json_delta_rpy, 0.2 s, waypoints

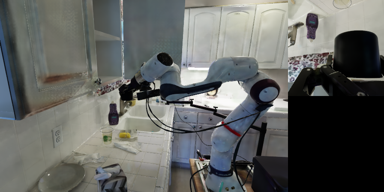R 548 -17 631, 60 -58 -55, 70 72 0, 73. Camera 374 864 826, 8 -97 -23, -100 -8 0

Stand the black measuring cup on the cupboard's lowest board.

{"arm": {"position": {"x": 14.4, "y": -18.5, "z": 69.7}, "rotation": {"roll": 1.0, "pitch": 2.1, "yaw": 16.1}, "grip": 0.40}}
